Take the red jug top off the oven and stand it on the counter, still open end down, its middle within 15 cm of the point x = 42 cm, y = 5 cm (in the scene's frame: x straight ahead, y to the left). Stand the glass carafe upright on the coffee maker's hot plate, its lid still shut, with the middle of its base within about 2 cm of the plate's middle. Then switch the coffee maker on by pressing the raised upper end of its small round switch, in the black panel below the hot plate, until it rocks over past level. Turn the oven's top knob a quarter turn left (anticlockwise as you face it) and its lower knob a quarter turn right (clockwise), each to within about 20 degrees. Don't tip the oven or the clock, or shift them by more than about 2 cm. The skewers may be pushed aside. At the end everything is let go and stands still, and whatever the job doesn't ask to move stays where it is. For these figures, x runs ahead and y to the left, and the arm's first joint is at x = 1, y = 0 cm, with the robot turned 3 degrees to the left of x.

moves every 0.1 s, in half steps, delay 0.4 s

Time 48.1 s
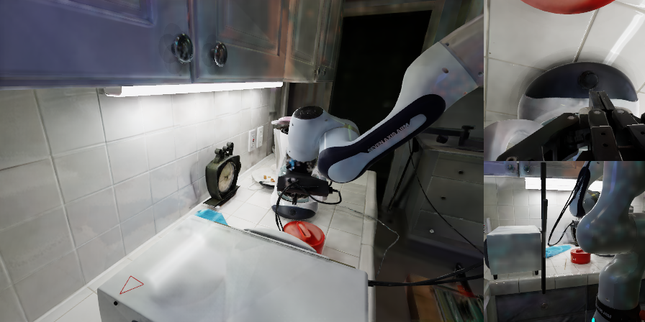C519 R549600428507593537402500518000e630484343

R497498503
hold
hold
hold
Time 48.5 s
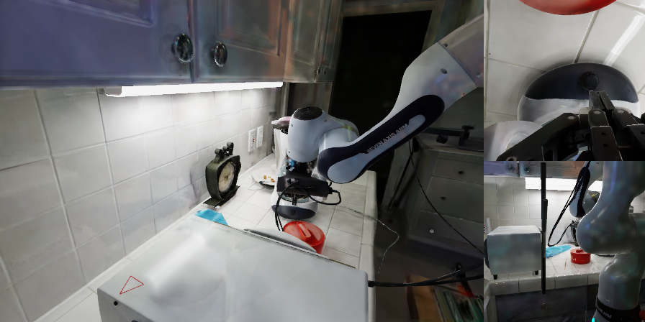C519 R549601428508593537402501518000e629484343

hold
R485502488491502504500
R468504475480504505500
R446506454469506508500
R430506444460506510500
R438506452465504507500
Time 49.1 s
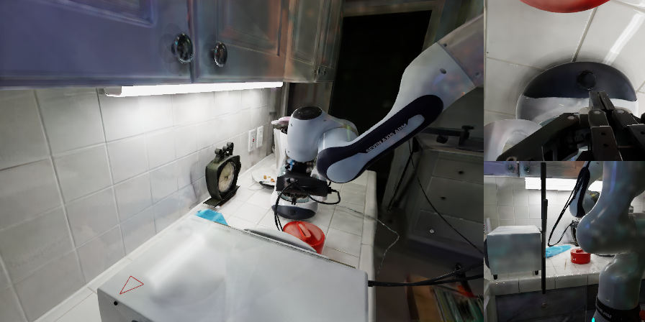C519 R548600429507593537402500519000e629484344

R435506449462504508500
R430508446458504509500
R438506452464502509500
R432504452462502508500
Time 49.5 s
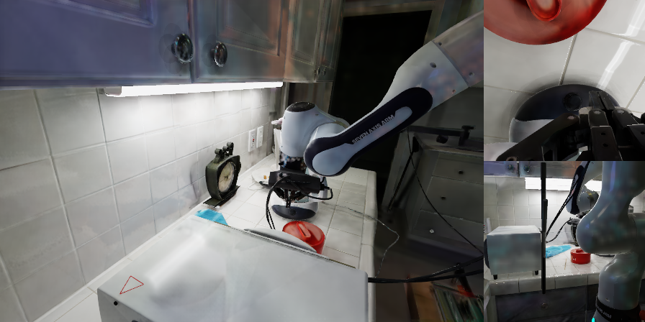C519 R542601423504597524403499524000e626485344

R429504448460504510500
R437504456464504509500
R434502455462504510500
R428502451457506513500
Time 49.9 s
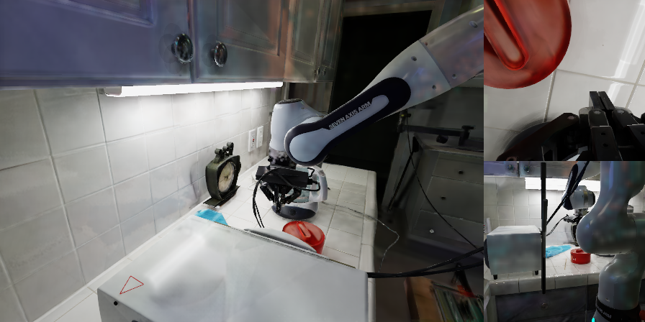C519 R534602416501600508404499527000e621487346

R440500461463504513500
R436498460461504514500
R432496454456506515500
R427490447450508515540
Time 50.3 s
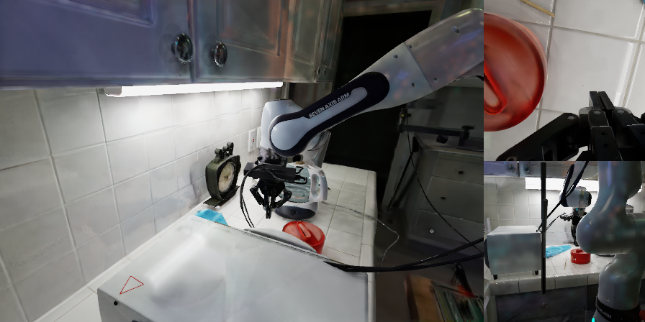C519 R524603407497599489405501532000e615490349

R423486448448510517540
R426480453447510519540
R429476456447510521534
R434470459447510521526
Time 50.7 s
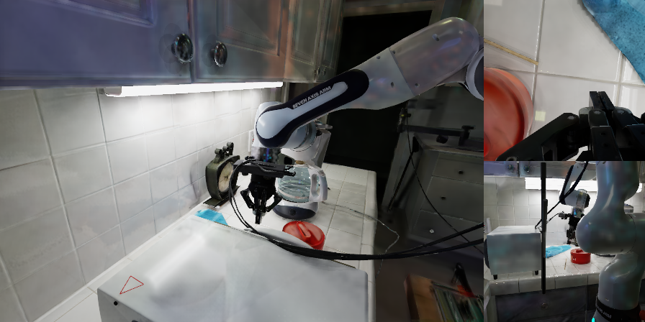C519 R515603399491595470407503536001e610494352

R438466460447510521517
R444460464447512521508
R447458465447512521500
R451454468447512521500
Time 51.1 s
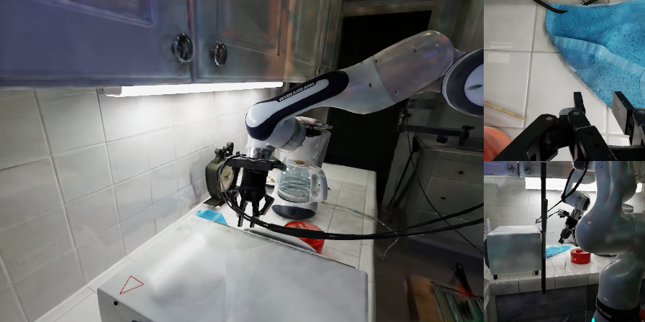C519 R505600390483583447409507541033e606499357

R453454468447512521500
R452456470449512519500
R454458471454512518500
R463468477467510514500
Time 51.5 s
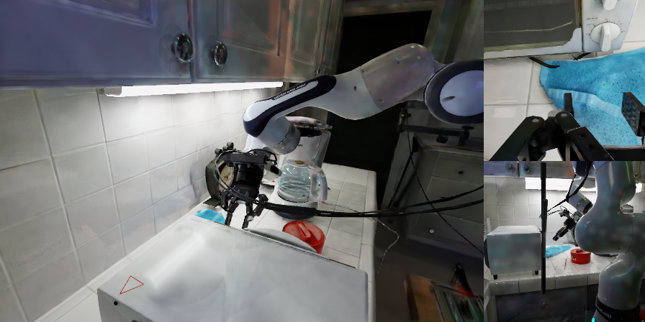C519 R498595383473565429411512544046e603503363

R471476486480506511500e501512519
R478480490490504508500e503506511
R479480492492504506500
R482484497495506505500
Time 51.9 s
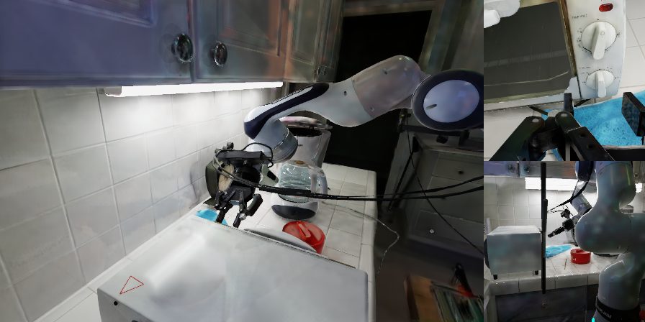C519 R493590377465544417412517545046e602507367

R485488502495506503500
R486492506495508503500
R489492509495508503500
R489494511496508501500
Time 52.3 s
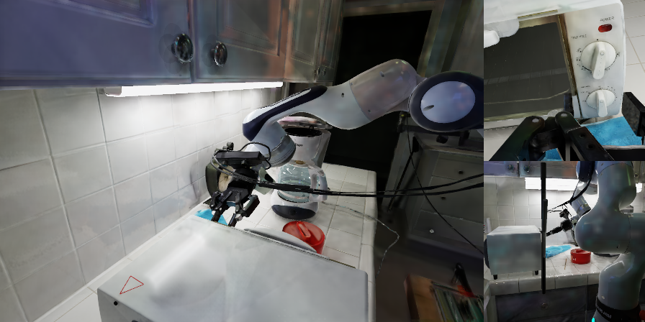C519 R490588373465538414412516544046e602508369

R489494509498508501500
R489494509498508501500
R492496508498506501500
R494500507
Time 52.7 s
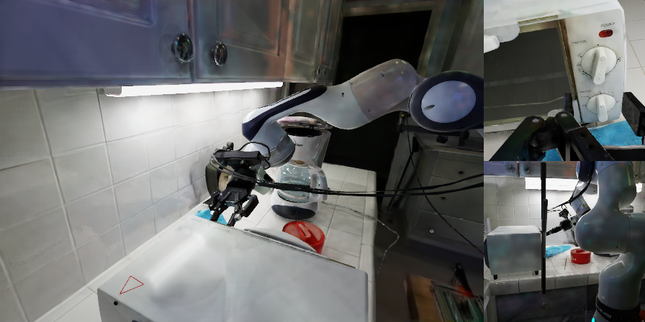C519 R490587373465537414411516544046e602508369

R496502505
R498504501
R498504499
R498502499
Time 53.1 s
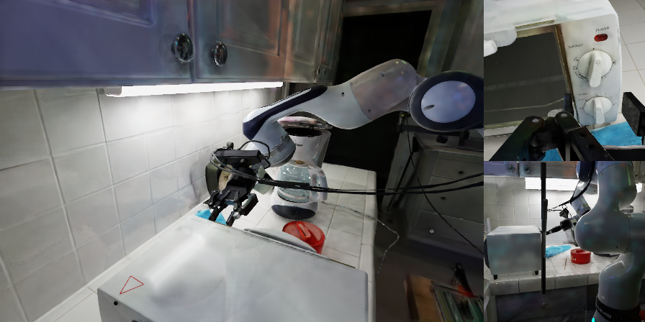C519 R489586373463536414412516545046e602508369

hold
hold
hold
R495502488
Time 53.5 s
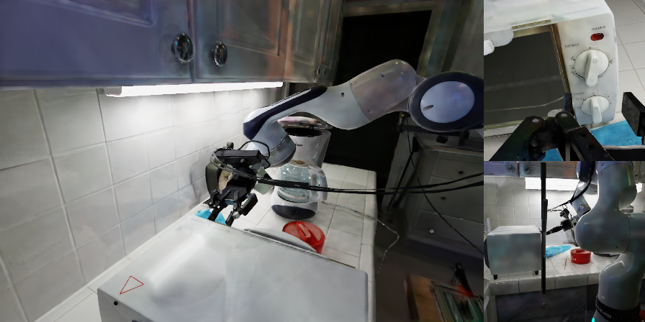C519 R488586374462536415413516546046e602508369

R489504480
R484506469
R481508462
R481508462
R485508465
R489506472
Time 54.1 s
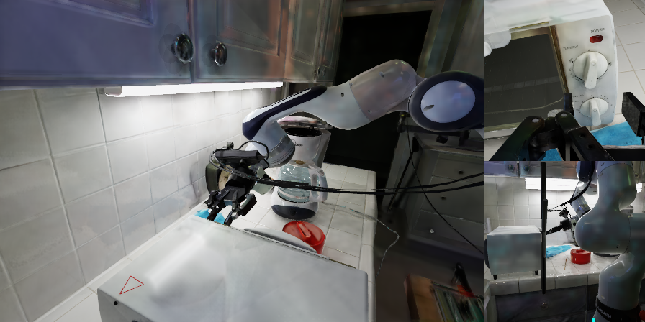C519 R487586373462535415413516546046e602508369

R492506477
R493504479
R494504484
R495502482
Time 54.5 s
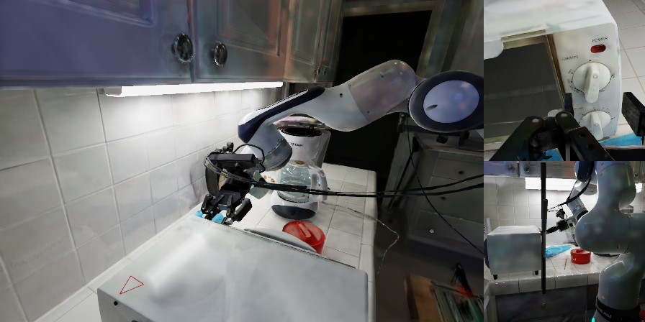C519 R484587368462535415413516546046e600509367

R495502482
R498502485
R501502490
R502502494
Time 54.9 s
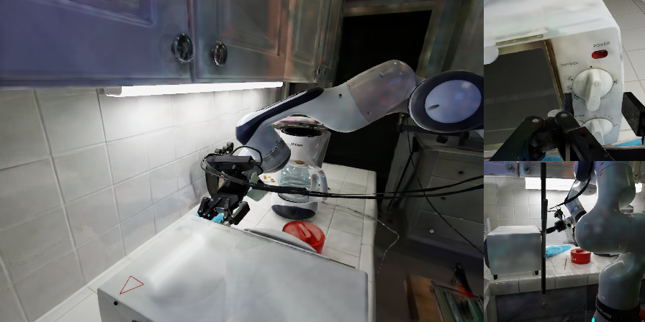C519 R483587365462535415413516546046e600508367

R503502497
R503500497
R503500497
R503500497
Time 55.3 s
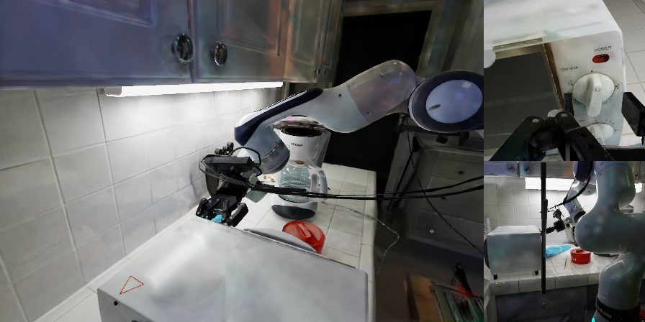C519 R482588364462535415413516546046e599508366

hold
hold
R504498501
R504498501
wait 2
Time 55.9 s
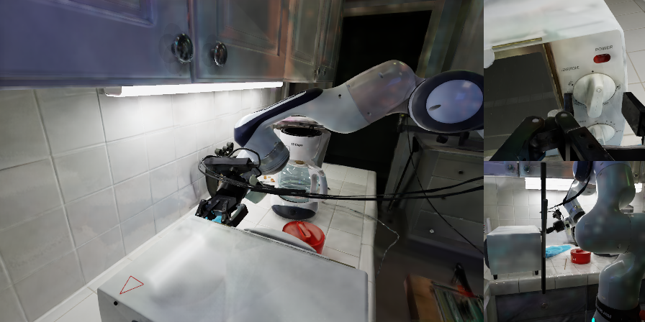C519 R482588363462535415413517546046e599508366

hold
hold
hold
hold
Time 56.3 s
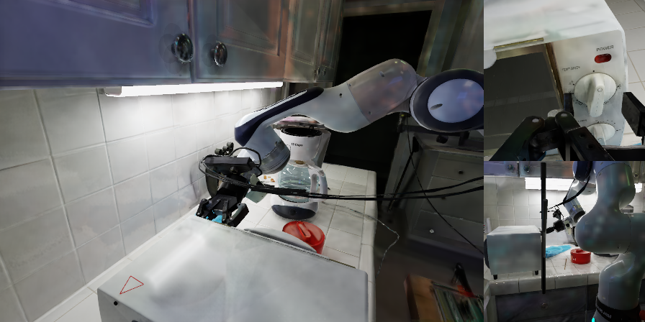C519 R482588363462536415413516546046e600508366

R500500500500500500466
R500500500500500500466
R500500500500500500469
R500500500500500500479
R500500500500500500488
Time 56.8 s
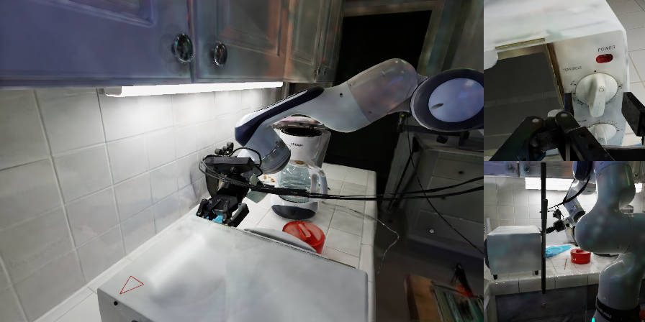C519 R483588363462536415413517546046e600508365

hold
hold
hold
hold
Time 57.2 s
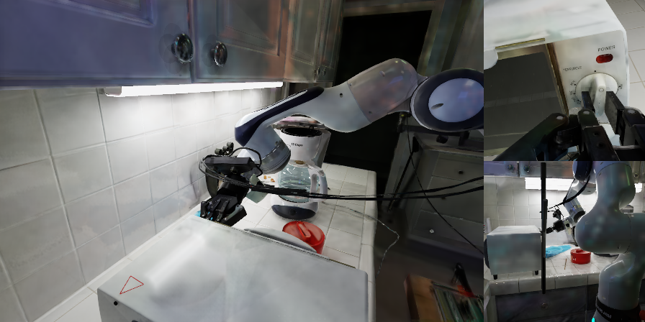C519 R483588363462536415413517546014e600508365

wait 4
R498500501506494516500
R498500501514488531500
R499500502526476557500
R500500500535468578500
R500500500541462592500
R500500500543458599500
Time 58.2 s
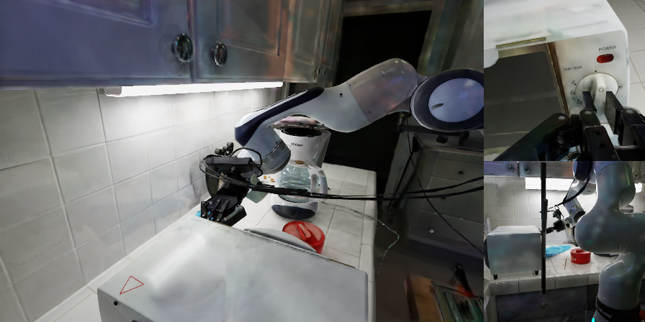C519 R482588363462536415412513545013e600508365

R502500499545456601500
R503500497547456602500
R505500497547454602500
R505500495547454602500
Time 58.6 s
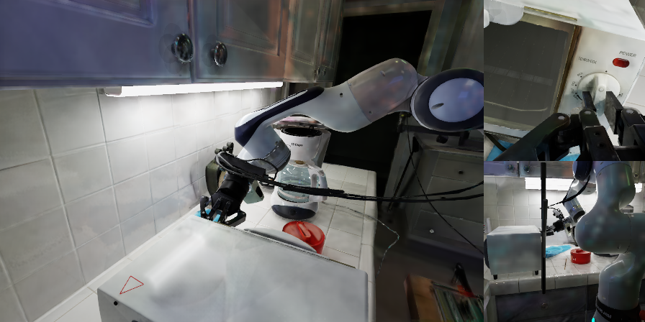C519 R482588363461536415409472530013e600508365

R508502494540458588500
R508502492534464574500
R508504492526472551500
R509506490517478536500
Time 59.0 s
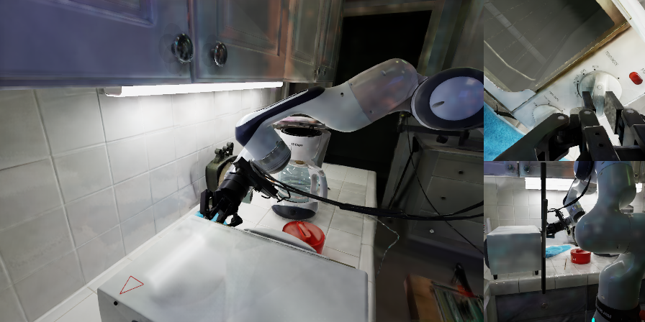C519 R481587364460536416433426501014e600508366

R512506493511484522524
R513506497507488512524
R520506512502492501522
R526504532498496493513
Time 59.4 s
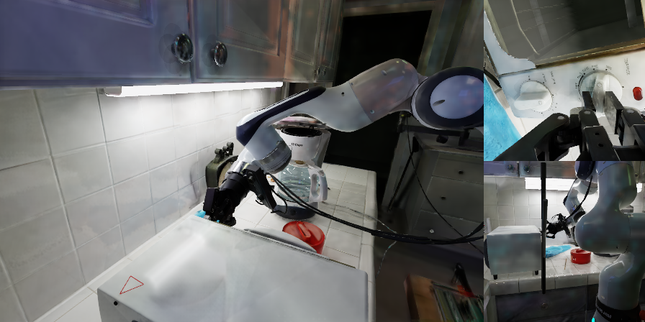C519 R481587364459535416463409480014e601507367

R530510541493502481500
R532514544486506469500
R528520533481510462500
R523526523479510457500
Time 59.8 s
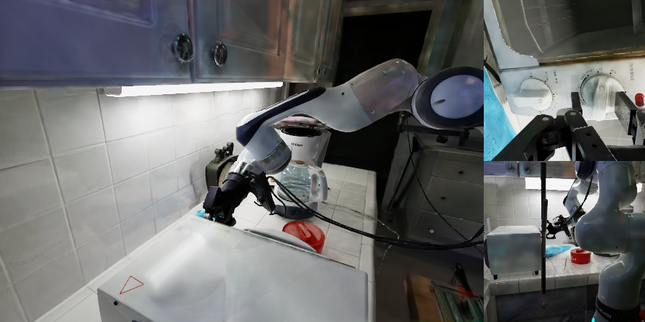C519 R482587364459536416468408476036e601508367

R519530515477510456500
R518530511475510454500
R516532509475510454522
R512530508475510454522
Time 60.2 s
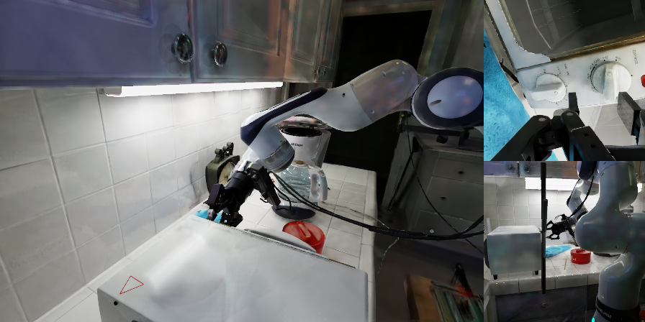C519 R484589370458537417455412484038e602508369

R509530505475510454519
R508530502476510452511
R504530499476510452500
R503530497476510452500
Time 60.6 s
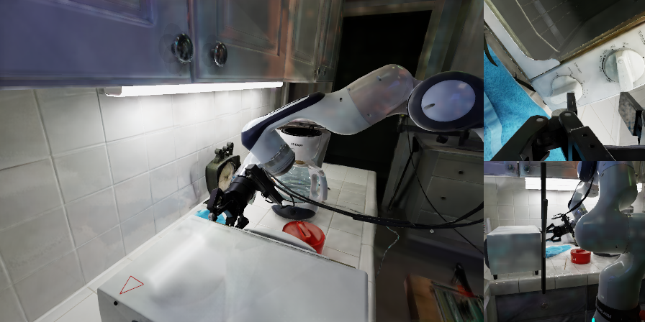C519 R486593372458537417436423498045e602509370

R501530496475512454500
R499530498475512454500
R498530499477512454500
R496528501475514454500
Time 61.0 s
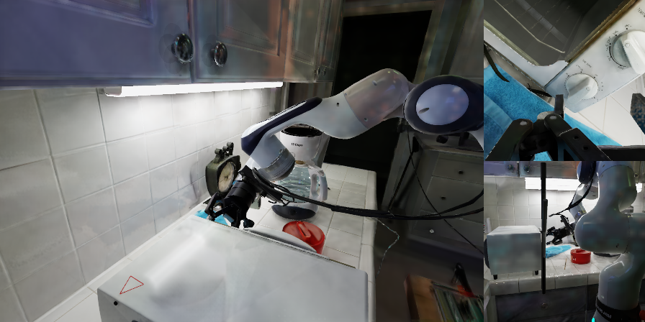C519 R487597372458537417421440513060e601511371

R489526493477514454500
R483524485477514456500
R477518477479512463500
R473514476483510471500
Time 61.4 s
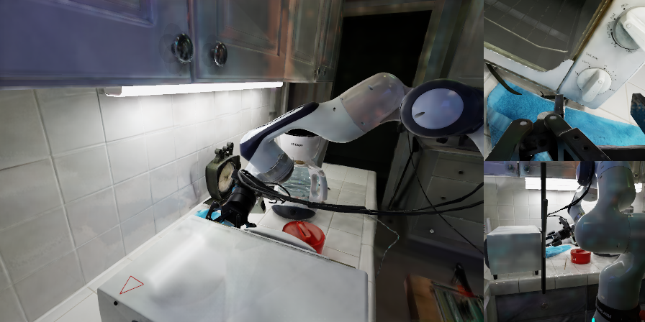C519 R487602371459537416412461526060e599512371

R474510481487508478500
R477508485490506483500
R478508488492506485500
R481508493493504488500
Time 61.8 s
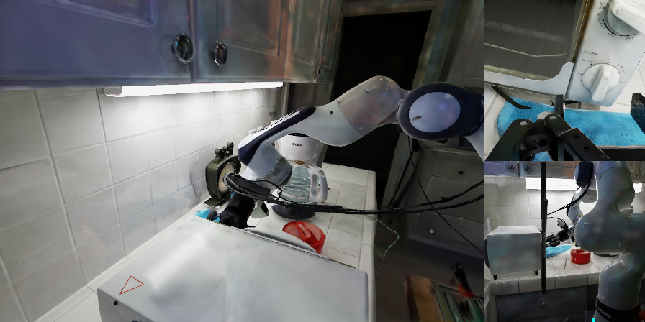C519 R487605368461537416408483535060e597513370

R481508493494502492500
R482508491495502495500
R483508493
R485508496
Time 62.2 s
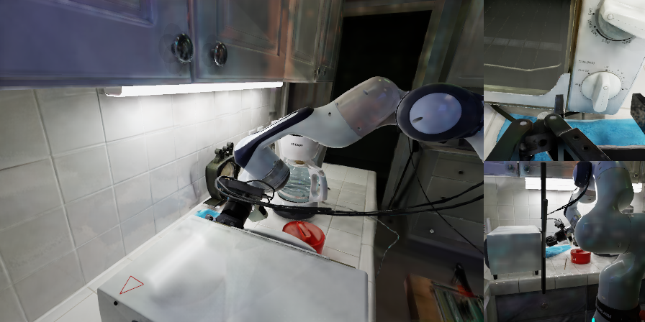C519 R485605365461537415408491538060e596514369

R488506499
R489506501
R491506504
R491506504
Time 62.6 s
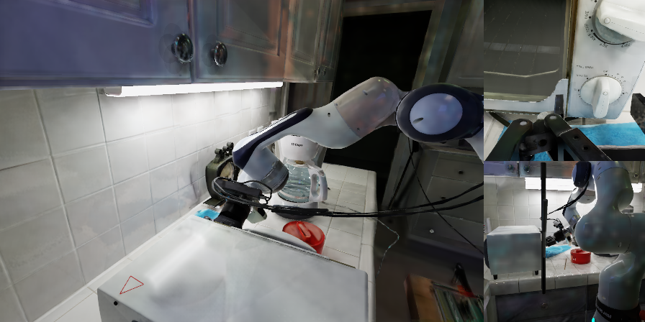C519 R484605363461536415408494539060e596514368

R491504504
R493502502
R496498501
R499496498
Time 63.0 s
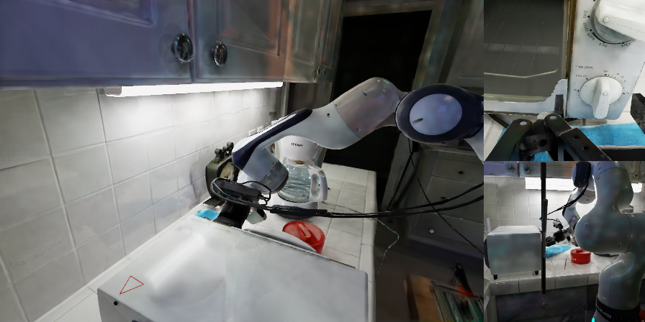C519 R483606363461536415408495540060e595514368

R501496496
R501496496
R503496497
R504498499
